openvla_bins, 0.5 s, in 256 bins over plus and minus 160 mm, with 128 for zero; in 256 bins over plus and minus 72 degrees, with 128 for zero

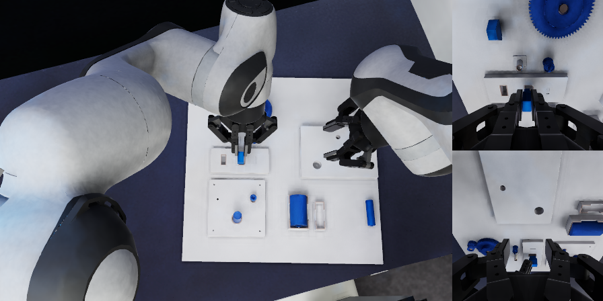R 193 -17 917, -49 23 84, -3 96 -28, 44. L 29 -8 978, -1 61 79, 100 2 0, 11. Camera 990, 0 -28 -96

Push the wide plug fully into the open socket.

128 128 128 128 128 128 132 128 129 129 128 128 128 1
